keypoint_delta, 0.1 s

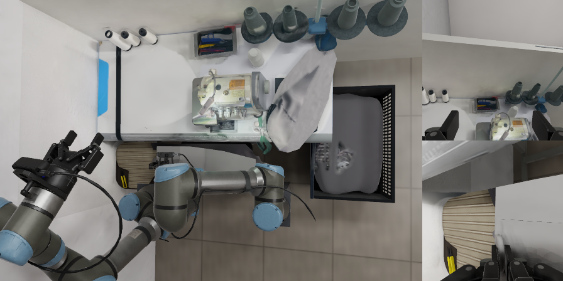R -750 1546 -73, -60 77 20, 79 61 0, 9. L -528 683 39, 15 56 82, 99 -14 -9, 87. Camera 1655, -28 96 3, 96 28 0

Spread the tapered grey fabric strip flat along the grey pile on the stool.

R500500500507506500493494500 L500500500500500500500500500
